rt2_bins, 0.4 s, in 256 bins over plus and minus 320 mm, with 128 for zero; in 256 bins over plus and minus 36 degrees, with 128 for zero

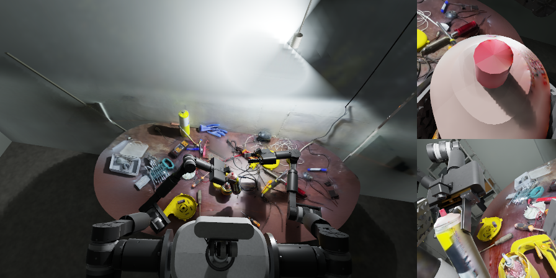R 550 -184 278, -13 99 -1, 78 10 -62, 80. L 435 -94 255, -11 -86 -49, -97 -1 23, 52. Camera -97 49 1439, 55 0 -83, 3 -100 2

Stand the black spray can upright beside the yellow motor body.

0 128 128 128 128 128 128 3 96 132 105 174 86 56 219
